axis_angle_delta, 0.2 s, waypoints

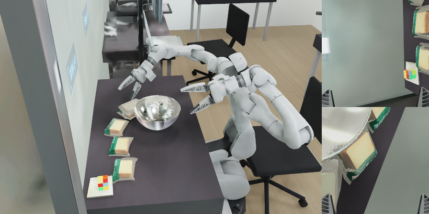R 596 -186 174, 66 45 -60, 48 35 80, 119. L 308 282 404, 93 -1 -36, -36 3 -93, 119. Camera 565 1507 1223, -9 -82 -56, -99 11 0

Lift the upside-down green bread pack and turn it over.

right position: -0.2 0.3 -0.5; rotation: 0.71 0.70 0.06 0.7; gripper: 12.0
